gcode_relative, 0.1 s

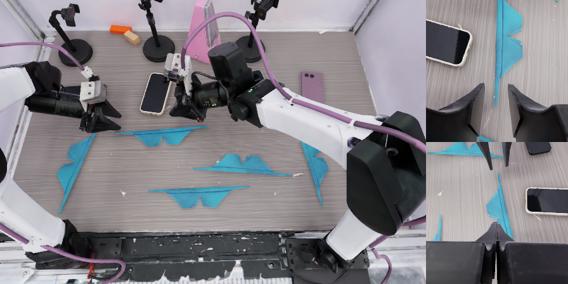R 323 77 160, 6 91 -40, 99 -10 -7, 0. L 338 246 84, 9 -85 -52, -99 -13 3, 33. Camera 15 -13 709, 38 -1 -92, 0 -100 1

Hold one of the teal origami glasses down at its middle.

T1 G91 G1 X0.0 Y2.0 Z-13.0 A0.0 B0.1 C1.3 S0.0
T2 G91 G1 X0.0 Y0.0 Z-9.7 A0.0 B0.2 C-0.1 S31.6
